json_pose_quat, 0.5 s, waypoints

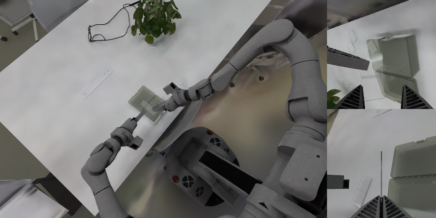R 529 8 146, 51 52 -69, 13 -83 -54, 1. L 558 89 172, 17 -72 -67, 19 69 -70, 60. Camera 308 199 1093, 18 -23 -96, -78 -63 0
{"right": {"position": [0.529, 0.008, 0.146], "rotation": [0.288, -0.918, 0.015, -0.273], "gripper": 0.001}, "left": {"position": [0.558, 0.089, 0.172], "rotation": [0.119, 0.056, 0.912, -0.390], "gripper": 0.060}}

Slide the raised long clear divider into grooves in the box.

{"right": {"position": [0.522, -0.041, 0.121], "rotation": [0.017, -0.983, 0.002, -0.183], "gripper": 0.000}, "left": {"position": [0.579, 0.168, 0.091], "rotation": [0.085, 0.110, 0.984, -0.111], "gripper": 0.061}}
